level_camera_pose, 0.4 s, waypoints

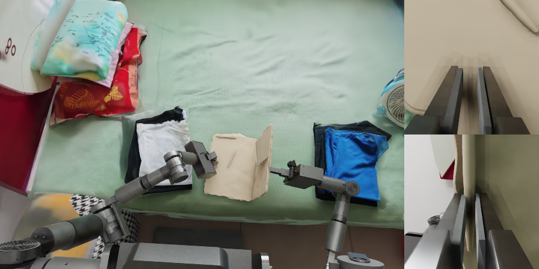R 253 1006 332, -97 -11 20, -10 99 6, 5. L 49 1186 432, 54 81 23, 39 1 -92, 9. Camera 1194, 0 90 43, 100 1 0
R563751333403489520490599506005 L512796358554581523539501408009

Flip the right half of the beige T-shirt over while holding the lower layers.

R564752333403489520490599506001 L512796358554581523539501408008
